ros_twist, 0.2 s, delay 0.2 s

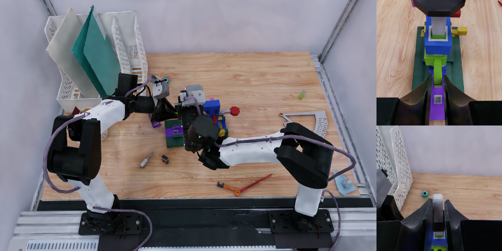R 335 55 260, 98 11 16, 11 -99 1, 12. L 338 95 145, 9 -96 -27, -99 -10 2, 10. Camera -200 51 920, 53 0 -85, -1 -100 -1

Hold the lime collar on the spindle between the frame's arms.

right_twist: {linear: {x: 0.000, y: 0.000, z: -0.027}, angular: {x: -0.02, y: 0.01, z: 0.00}}
right_gripper: {position: 0.000}
left_twist: {linear: {x: 0.001, y: 0.001, z: 0.002}, angular: {x: -0.01, y: -0.01, z: 0.00}}
left_gripper: {position: 0.000}
